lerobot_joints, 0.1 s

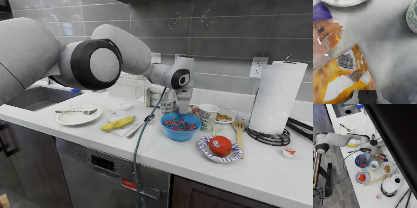R joints 4 64 -9 -52 11 122 98, 813 1 47, 11 3 -99, -84 -53 -11, 0. Camera 137 -371 400, 72 58 -38, 64 -77 1
{"j1.pos": 4.4, "j2.pos": 64.0, "j3.pos": -9.0, "j4.pos": -51.9, "j5.pos": 11.4, "j6.pos": 121.6, "j7.pos": 98.1, "grip.pos": 0}

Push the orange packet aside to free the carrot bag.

{"j1.pos": 3.5, "j2.pos": 63.8, "j3.pos": -7.4, "j4.pos": -51.7, "j5.pos": 12.0, "j6.pos": 120.8, "j7.pos": 94.6, "grip.pos": 0}
